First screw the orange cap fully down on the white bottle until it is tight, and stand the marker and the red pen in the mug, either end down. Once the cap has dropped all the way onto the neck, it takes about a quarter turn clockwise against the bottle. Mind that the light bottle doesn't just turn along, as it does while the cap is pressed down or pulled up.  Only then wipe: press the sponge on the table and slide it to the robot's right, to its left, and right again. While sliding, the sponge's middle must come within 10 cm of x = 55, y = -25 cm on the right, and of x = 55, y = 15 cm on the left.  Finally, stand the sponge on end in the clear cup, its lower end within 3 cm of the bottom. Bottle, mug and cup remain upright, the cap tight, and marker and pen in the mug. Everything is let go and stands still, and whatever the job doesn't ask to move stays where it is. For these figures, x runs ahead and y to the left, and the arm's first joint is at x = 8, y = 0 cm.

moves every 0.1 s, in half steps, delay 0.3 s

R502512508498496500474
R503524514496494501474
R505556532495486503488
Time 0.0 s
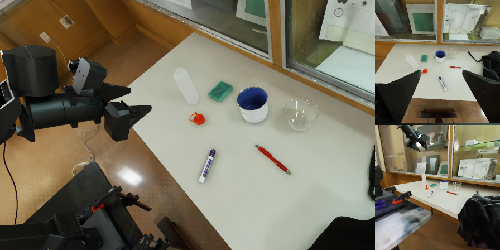C550 R440575334560563549564499424086

R508578545493478504509
R510600557489472505500
R510608563489470505500
R510612565489468505500
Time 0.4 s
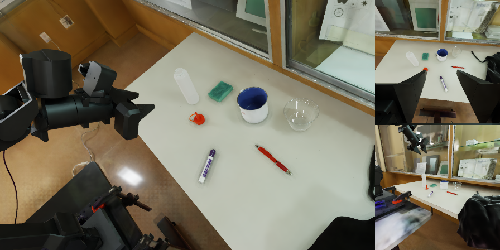C550 R441586340554566552571498430061

R510610565491468504500
R512610563491470504500
R512612563493470504500
R510612563493470504500
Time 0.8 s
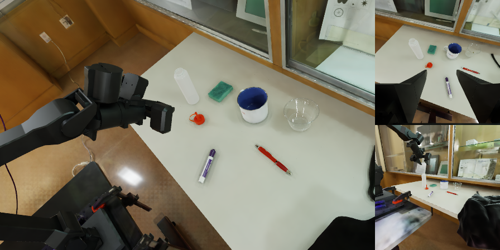C550 R443608352539572558585496448061

R510610563495470503500
R512608565495470503500
R512608565497470503500
R511600559497474503500
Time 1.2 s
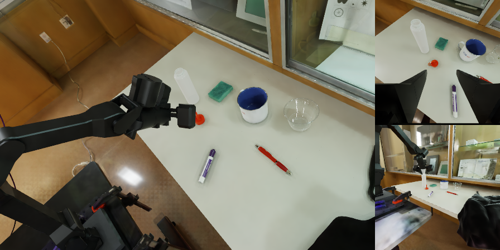C550 R444633365522576561595497469061

R508590556498476502500
R509564539498484502500
R506540525500488502500
R505516511
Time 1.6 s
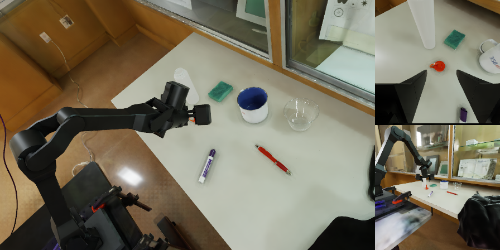C550 R446653376509577563599499487061

R503506503
hold
hold
hold
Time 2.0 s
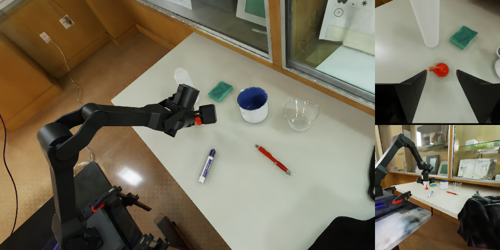C550 R446656378506577563600500491061

R500506502
R501510504
R503524512
R503538516
R504542518
R502542518
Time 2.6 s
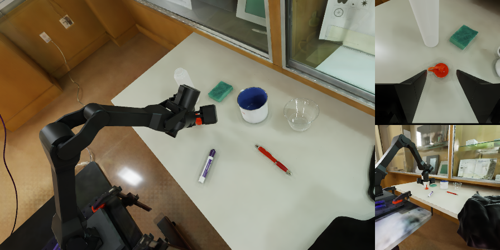C550 R447659379506577563600500491061

R503530514
R502520508
R501508504500502500470
R500502502500502500470
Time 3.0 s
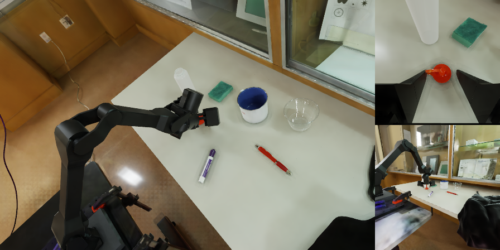C550 R447667382506577563600500491061

R500500500500502500485
R500502498500500500495
R500500500500500500495
R500500500500500500494
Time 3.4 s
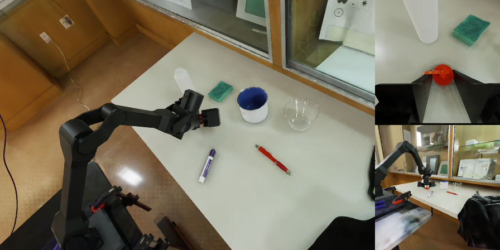C550 R447668382507577563600500490037

R500500500500500500504
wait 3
R493462497500498500500
R487424497
R472384496500492498500
R458366493500486500500
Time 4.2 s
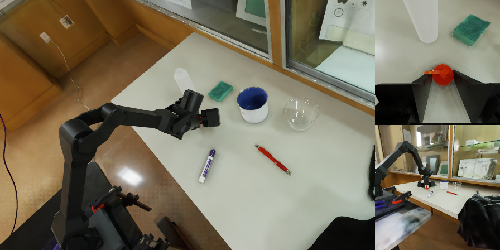C550 R447666382506578563600500490037

R450366495498482498500
R451370499498482498500
R468392521498486498500
R489408543500488498500
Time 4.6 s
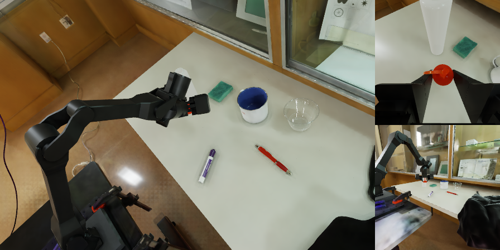C550 R439638382501578563600500499037

R516444562500492498500
R531472569
R530492553
R520496537
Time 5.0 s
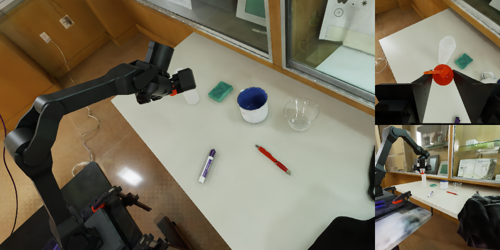C550 R439622391497578562600498507037

R510500516
R503500505
hold
hold
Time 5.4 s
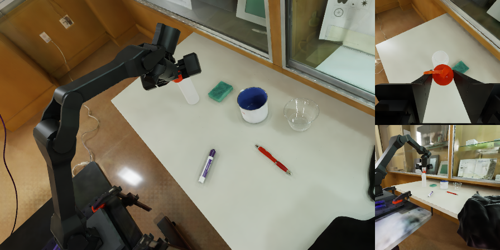C550 R443622397497578562600498507037

R497500513502500500500
R497498525
R493500544502500502500
R494502559
R495504550502502502500
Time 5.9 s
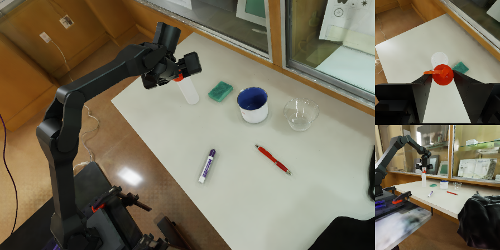C550 R442623400497578563600498507037

R497504535
R498510517
R501516506
R500512500
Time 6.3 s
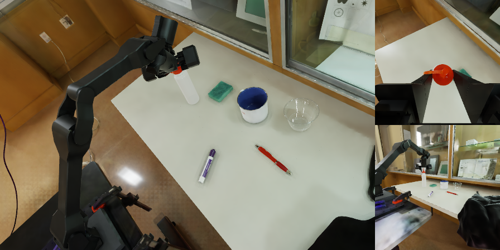C550 R441623409497577563600499506037

R500504500
hold
hold
hold
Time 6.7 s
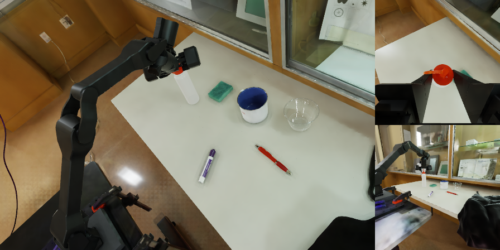C550 R441626410497577563600499506037

R500504500
R500508500
R500508500
R500510500
R500510500
R500510500
R500510500
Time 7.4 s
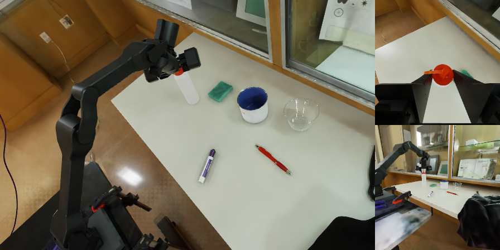C550 R441627410497577563600499506037

R500510500
R500510500
R500508500
R500506500
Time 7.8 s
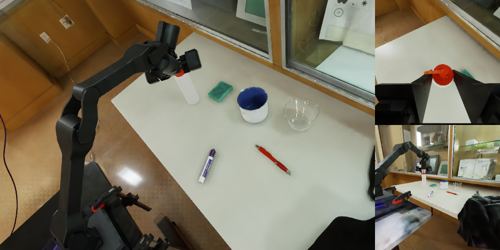C550 R441629410497577563600499506037

R500500500
hold
hold
hold
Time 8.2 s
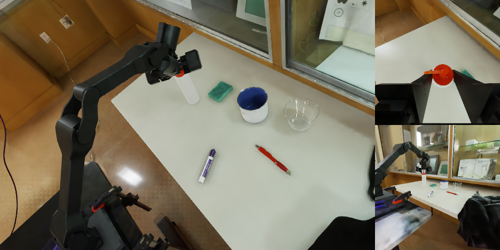C550 R441629410497577564600499506037

hold
R500500500500508500506
R500500500500514502500
R502500500500534502500
R502500500500548502500
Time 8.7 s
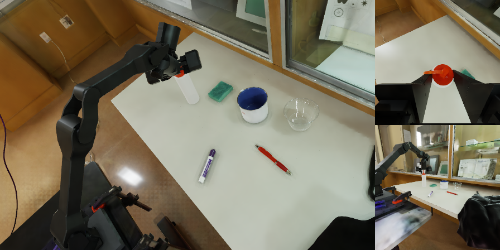C550 R441629410498577564600499505037

R504502499503566503500
R504500499503574503500
R504500499503574503500
R502502498501572504500
